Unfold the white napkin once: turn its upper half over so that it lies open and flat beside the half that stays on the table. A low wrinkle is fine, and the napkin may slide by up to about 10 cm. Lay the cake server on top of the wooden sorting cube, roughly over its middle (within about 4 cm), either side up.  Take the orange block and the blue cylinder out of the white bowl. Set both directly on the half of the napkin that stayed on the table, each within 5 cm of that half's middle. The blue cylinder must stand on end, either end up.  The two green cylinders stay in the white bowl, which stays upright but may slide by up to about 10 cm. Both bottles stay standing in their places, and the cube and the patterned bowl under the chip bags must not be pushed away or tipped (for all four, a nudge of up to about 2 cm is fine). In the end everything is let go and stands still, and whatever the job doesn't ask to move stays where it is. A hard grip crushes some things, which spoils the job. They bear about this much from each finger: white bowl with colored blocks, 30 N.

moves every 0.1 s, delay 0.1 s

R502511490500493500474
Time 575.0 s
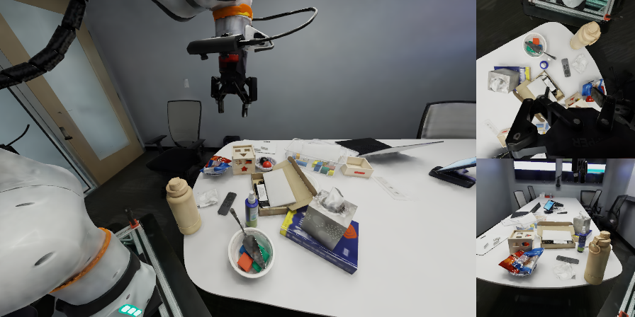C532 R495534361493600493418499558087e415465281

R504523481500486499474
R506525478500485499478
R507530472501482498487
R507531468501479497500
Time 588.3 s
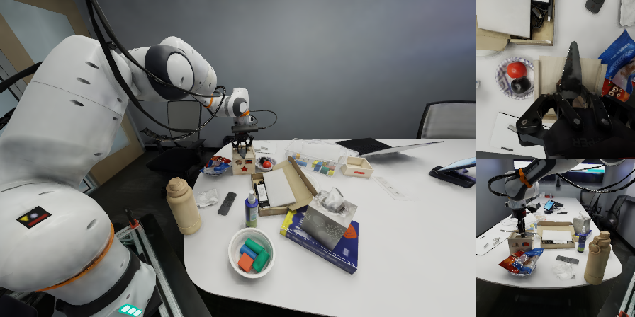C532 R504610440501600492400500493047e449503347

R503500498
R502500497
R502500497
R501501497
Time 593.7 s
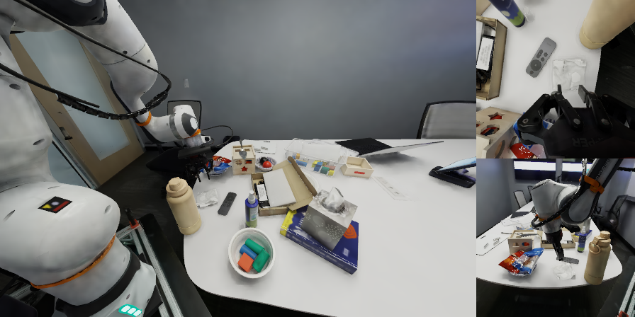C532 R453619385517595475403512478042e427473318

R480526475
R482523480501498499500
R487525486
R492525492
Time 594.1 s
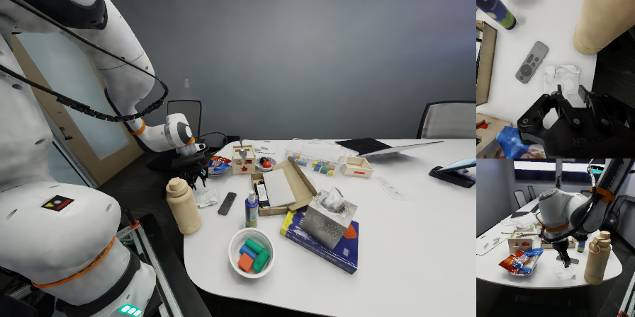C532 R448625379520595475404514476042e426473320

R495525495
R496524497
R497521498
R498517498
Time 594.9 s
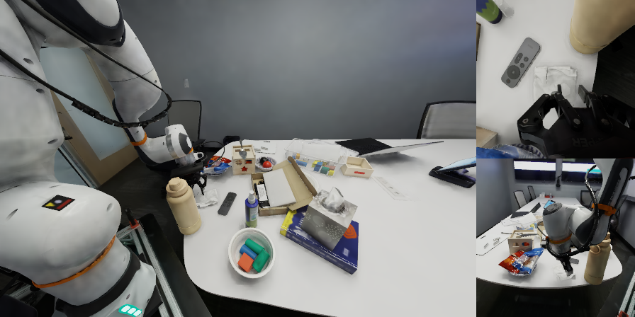C532 R446635377519595475404513476042e427477326

R500509500
R500506501
R500504502
R501502502
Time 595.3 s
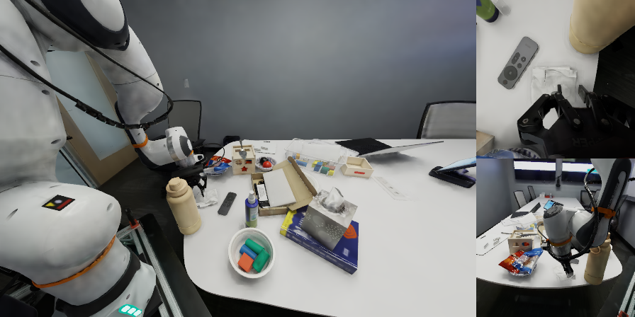C532 R446637376519595475404513476042e428478327

R501502502
R501502502
R501502501
hold
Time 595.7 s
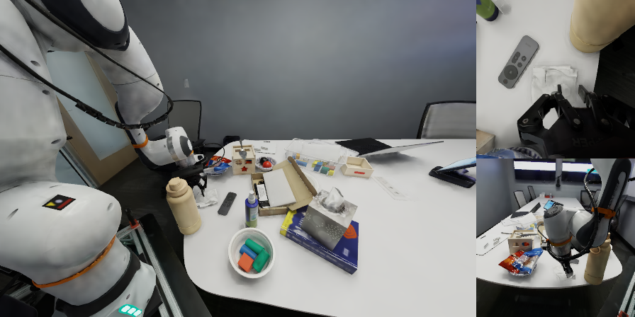C532 R446637377520595476404514476042e428478328

hold
hold
hold
hold
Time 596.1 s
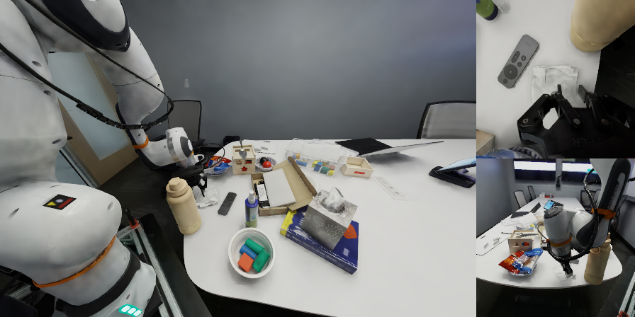C532 R446638377520595476404514476042e428478328

hold
R501504498500501500500
R502508497
R502511498
R501512499
R500510500
R500508501
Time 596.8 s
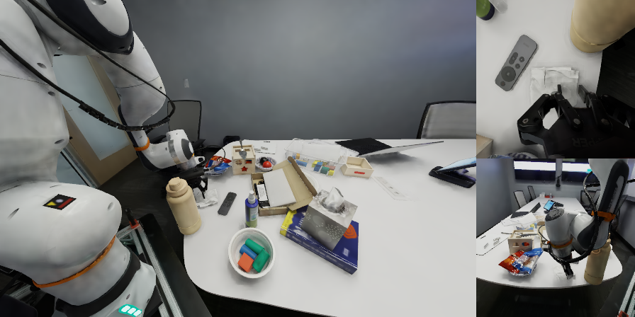C532 R447640376519595476404514477042e428479330

R500505502
R501503503
R501501503500501499460
R502501504500501499460
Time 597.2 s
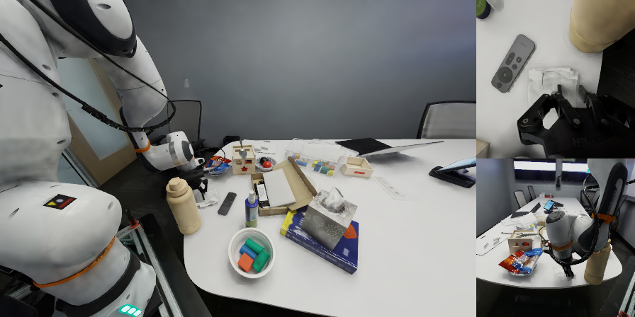C532 R446642375519595476404514477039e428480331

R501500504500500500461
R501501503500500500470
R501501502499500500479
R500501501499500500486
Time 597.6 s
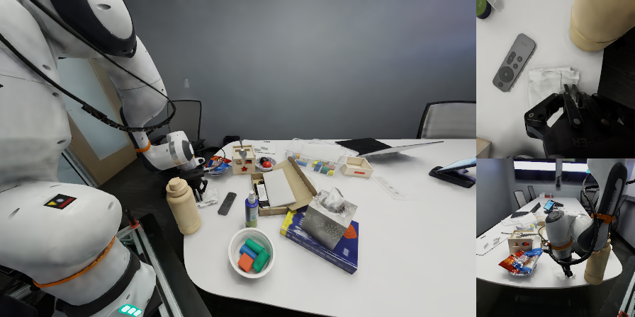C532 R447641376519595477404514478014e428480331

R500501500499500500486
R500500500499500500486
hold
hold
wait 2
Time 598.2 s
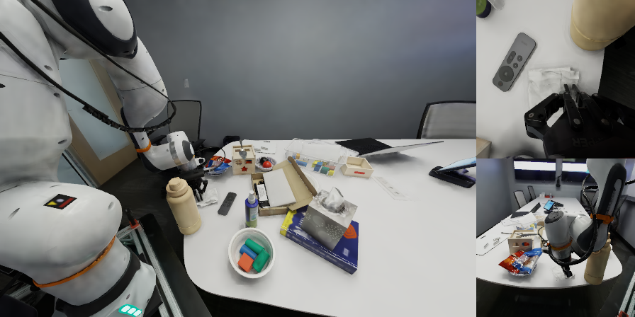C532 R447642376520595476404514477014e428480331

R487498506
R477496511500499500490
R469495515
R469495513
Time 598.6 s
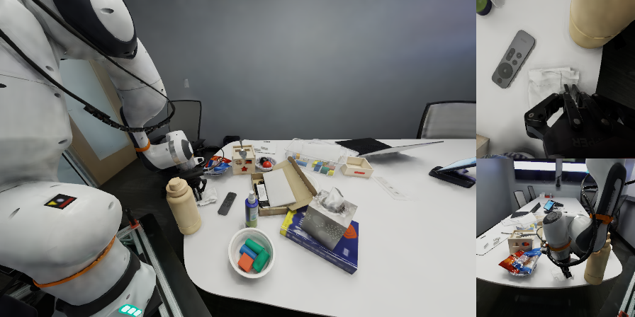C532 R443641379521595477404515475014e427481332

R472496511500500501490
R478497508
R483498506
R486498505
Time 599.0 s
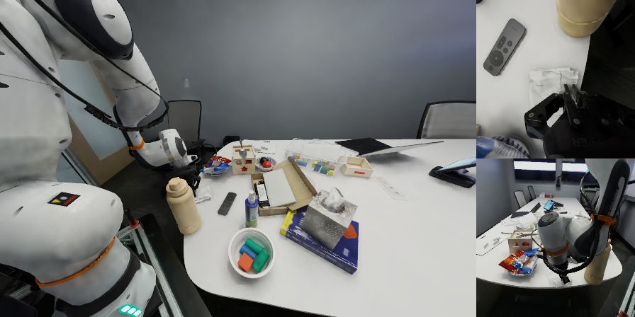C532 R436640382521595477405514473014e425481333

R487498504
R488498504
R488498503
R488498503
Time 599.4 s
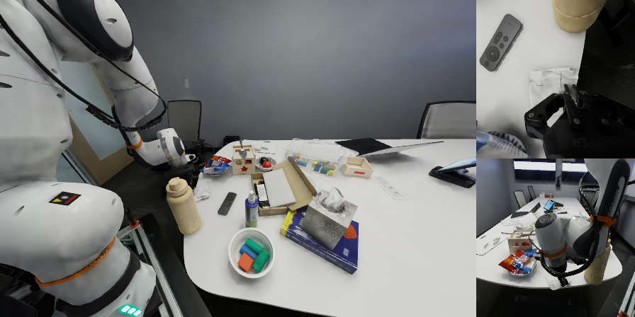C532 R434641384521595477405514473014e424481333

R489497502
R492497501
R494497500
R496498499
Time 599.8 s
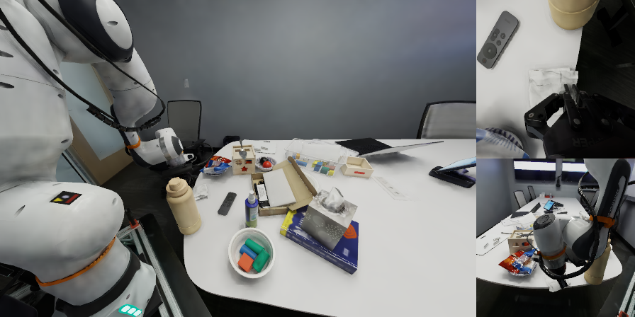C532 R432640385521595477405514473014e423482334

R496498498
R497498498
R498498499
R499498499
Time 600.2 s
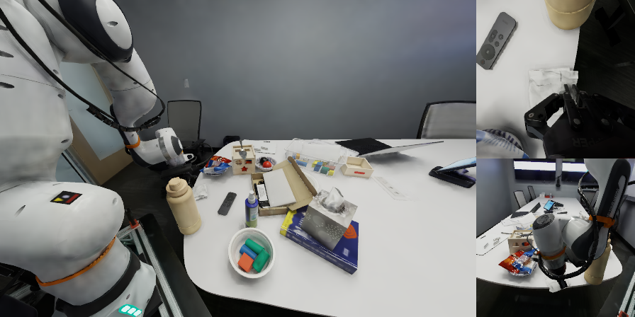C532 R431640385520595477404514475014e423482334

R500498499
R500498499
R500498499
R500498499
R500498499
R500498499
R500498499
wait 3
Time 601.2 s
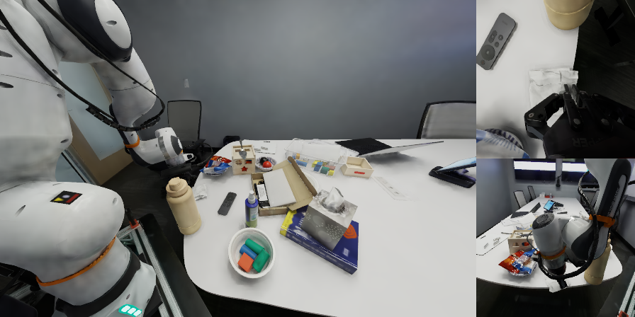C532 R431640385520595477404514475014e423481333

hold
hold
hold
hold
hold
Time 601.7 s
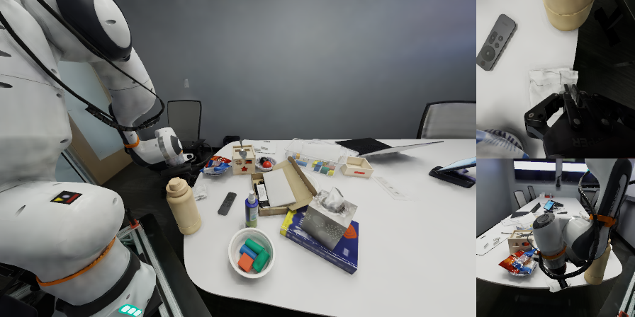C532 R431640384520595476404514475014e423481332

hold
R505485501499500505490
R509469502498500509490
R519453503496499514490
R529443505496499516490
R539447508496498518490
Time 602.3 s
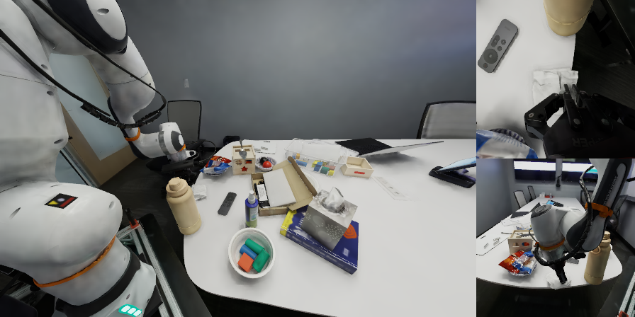C532 R432633384511596473403505477014e425478328

R544456511497498518490
R544474512497498518490
R541489512497498516490
R534500512497498514490
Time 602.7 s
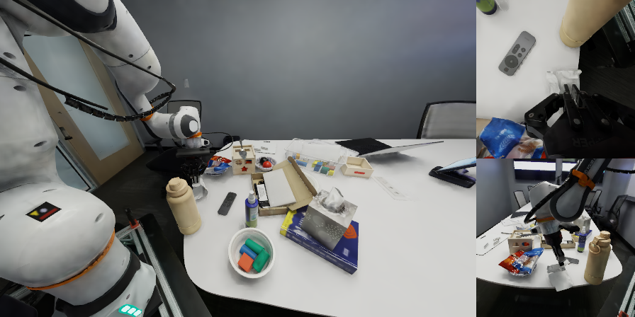C532 R444619386496595471403489478014e430474320

R527510513497498512490
R522516513497498510490
R519519513498498509490
R517519512498498507490
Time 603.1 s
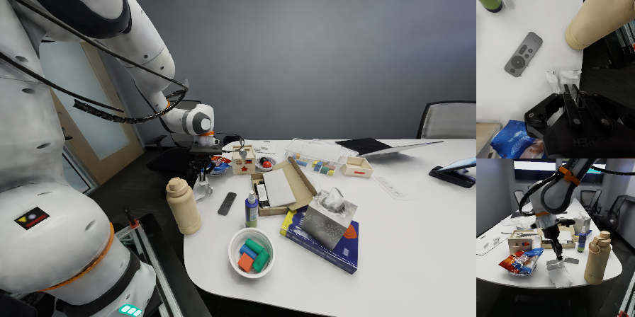C532 R452618387485594468405478479014e435476323

R516517510499498506490
R514515509499498505490
R513514509499498504490
R513514508500498503490
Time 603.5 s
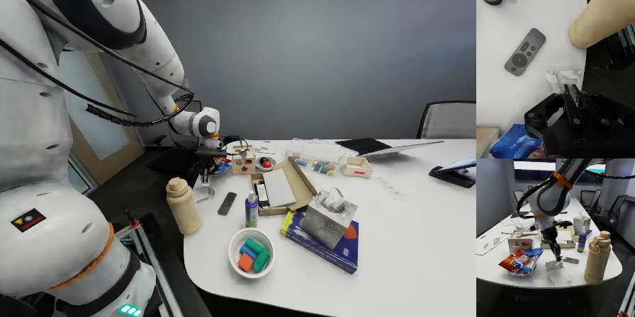C532 R454621388482593467406474478014e437479326

R513514508
R512512507500499502514
R511510507500499502512
R510509507500499502512
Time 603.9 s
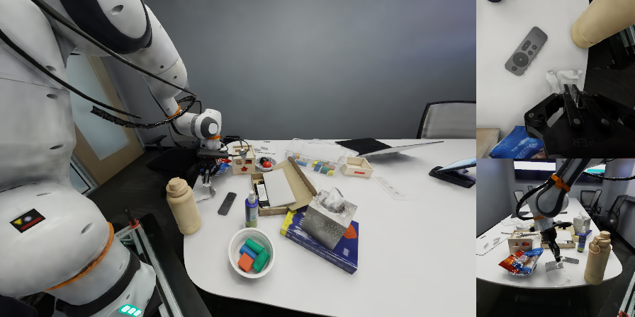C532 R455623388482593467406474478014e438480327

R509508506500499502511
R509508505
R509507505
R508507504
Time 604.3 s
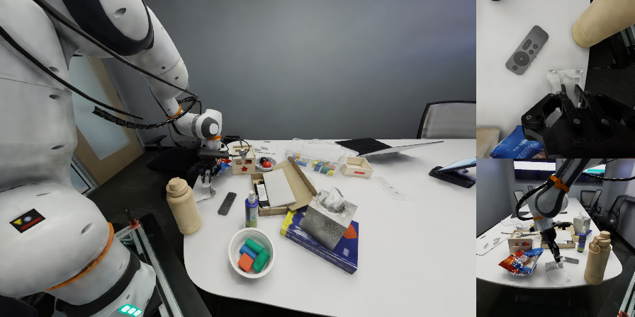C532 R456623389482592467406473478026e439480328

R505505503
R502503502
hold
R498499500
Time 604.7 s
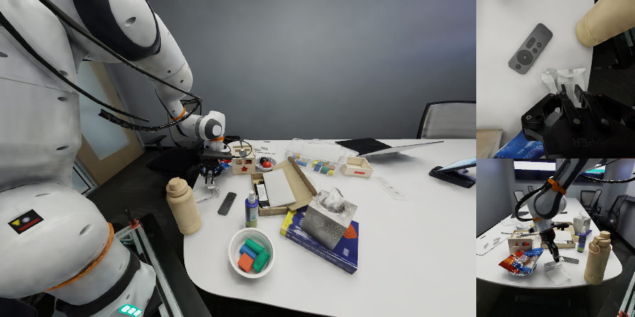C532 R458625390480592466407472478026e440482330

R498498500
R498498499
R498498499
R498498499
R498498499
R498498499
R499498499
R499498499
R500498499
R500498498
hold
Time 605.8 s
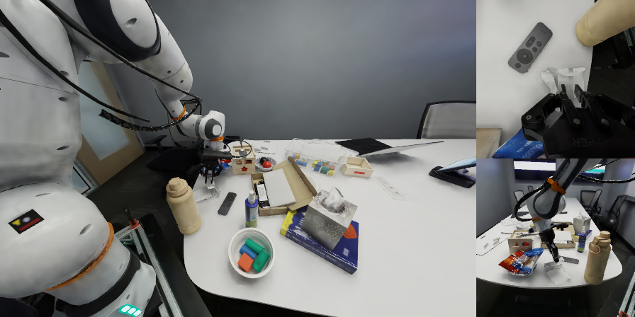C532 R457625390480592466407472477026e440482330

hold
hold
hold
hold
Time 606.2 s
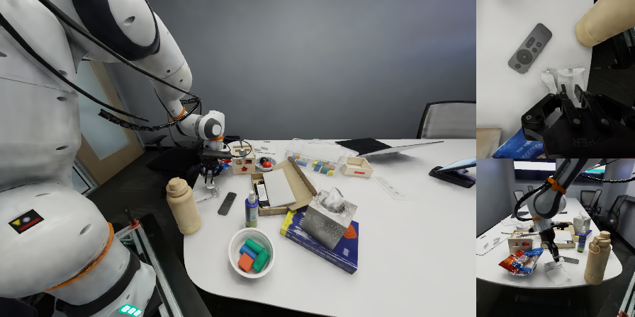C532 R457625390480592466407472477026e440482330

hold
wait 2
R505501503505498493500
R509502504509497486500
R514502505514497481500
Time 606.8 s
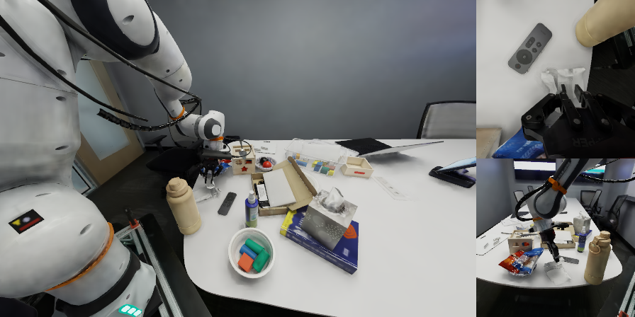C532 R458625391483594469406475476026e439481328

R516501504516498478500
R517498503516499483500
R517496503516500489500
R513496502511499493500
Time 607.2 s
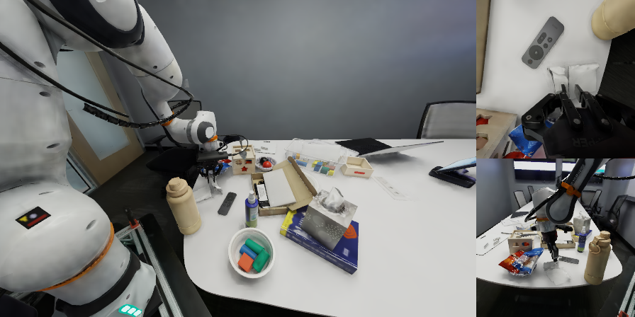C532 R461626393499599484404494473026e436477324

R512488501511499496500
R510481501511499499500
R508483501509498499500
R505487500506498500500
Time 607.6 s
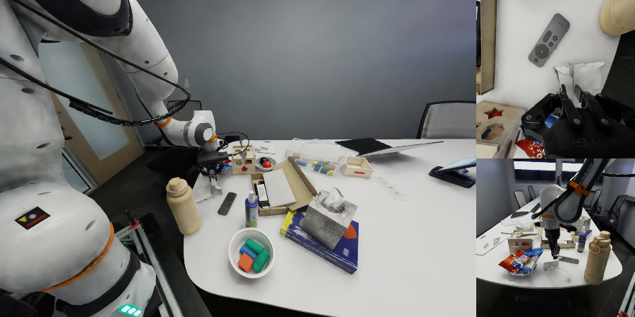C532 R464622393501600493403499475026e435475320

R502493501504498500500
R499498502503497500500
R499501503502497500500
R500501504502497500500
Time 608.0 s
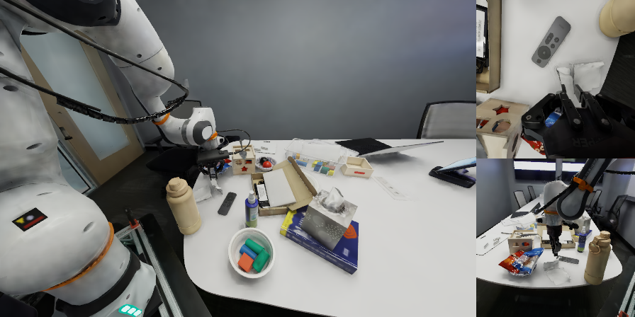C532 R464620392501600495403500474026e434473317

R501501503
R501501503
R501501501
hold
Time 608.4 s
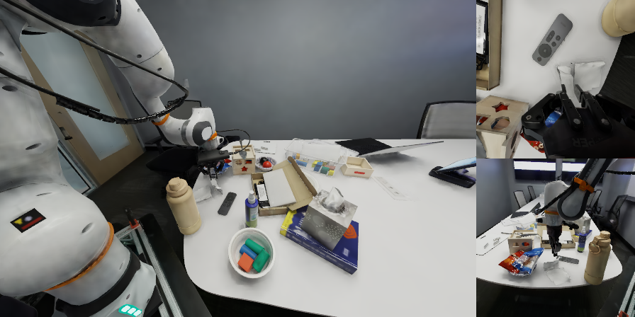C532 R465620393501600496404500473026e434473317

hold
hold
R486505495499497501500
R473510490498494502500
R462514485497491503500
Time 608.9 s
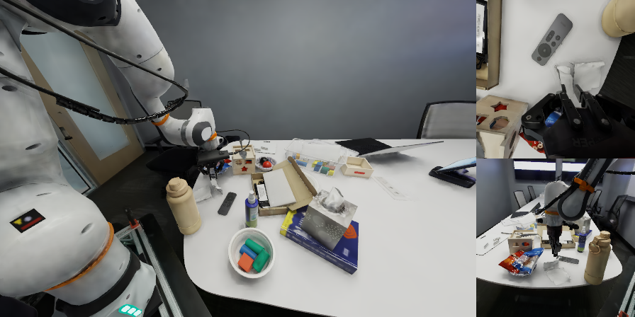C532 R462621392501600496405499470026e434473317

R469511488498493503500
R475518490498496502500
R481525493499498502500
R495527498501500502500
